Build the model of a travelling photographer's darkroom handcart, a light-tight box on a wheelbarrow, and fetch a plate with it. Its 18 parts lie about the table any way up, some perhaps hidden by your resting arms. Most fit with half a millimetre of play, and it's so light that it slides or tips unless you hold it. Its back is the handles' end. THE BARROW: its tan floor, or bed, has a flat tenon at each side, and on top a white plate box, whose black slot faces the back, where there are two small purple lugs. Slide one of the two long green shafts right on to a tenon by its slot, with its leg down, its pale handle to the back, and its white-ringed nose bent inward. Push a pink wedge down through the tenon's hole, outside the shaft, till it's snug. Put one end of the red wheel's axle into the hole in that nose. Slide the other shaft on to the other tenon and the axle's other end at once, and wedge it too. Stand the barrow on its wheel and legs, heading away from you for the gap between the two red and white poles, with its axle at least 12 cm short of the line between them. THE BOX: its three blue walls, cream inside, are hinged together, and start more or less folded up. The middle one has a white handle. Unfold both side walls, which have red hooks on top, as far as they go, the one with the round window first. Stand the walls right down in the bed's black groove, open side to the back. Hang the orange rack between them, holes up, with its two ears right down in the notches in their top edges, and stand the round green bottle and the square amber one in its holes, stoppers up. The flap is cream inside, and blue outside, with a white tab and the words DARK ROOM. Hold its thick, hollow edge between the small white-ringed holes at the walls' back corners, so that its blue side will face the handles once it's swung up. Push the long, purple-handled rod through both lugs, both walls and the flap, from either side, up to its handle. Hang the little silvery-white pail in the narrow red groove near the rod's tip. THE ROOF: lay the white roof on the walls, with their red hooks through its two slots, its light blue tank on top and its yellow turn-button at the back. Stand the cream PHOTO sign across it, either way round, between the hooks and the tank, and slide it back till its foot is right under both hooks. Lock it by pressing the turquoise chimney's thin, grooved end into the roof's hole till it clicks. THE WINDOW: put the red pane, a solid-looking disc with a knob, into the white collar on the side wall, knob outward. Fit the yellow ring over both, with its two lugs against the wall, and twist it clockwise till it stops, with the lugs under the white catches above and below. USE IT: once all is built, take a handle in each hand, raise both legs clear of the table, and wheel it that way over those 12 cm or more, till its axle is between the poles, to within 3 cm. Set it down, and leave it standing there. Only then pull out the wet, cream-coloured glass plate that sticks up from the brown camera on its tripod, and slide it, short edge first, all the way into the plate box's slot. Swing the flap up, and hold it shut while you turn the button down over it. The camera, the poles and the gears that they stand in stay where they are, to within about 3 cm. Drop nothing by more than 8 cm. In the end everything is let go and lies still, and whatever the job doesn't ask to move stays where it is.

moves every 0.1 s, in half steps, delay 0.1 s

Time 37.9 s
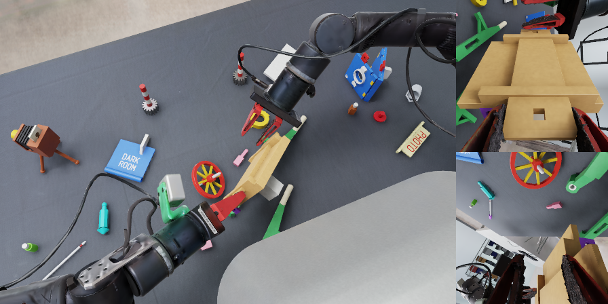C566 R509645317447569451584538462027 L501635284568539563545411507050

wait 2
R513486512
R523472522
R531464530
R531458536
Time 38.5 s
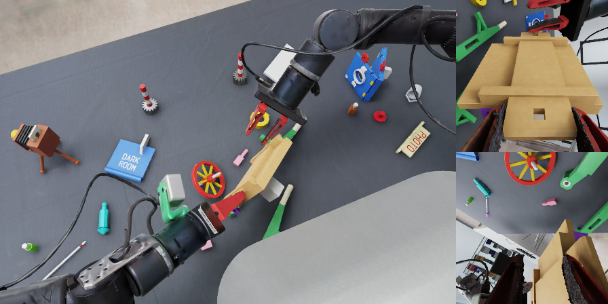C566 R512643318449569449585536463028 L501635285567539563545411507050

R522466531
R514476523
R506488513
R501494507
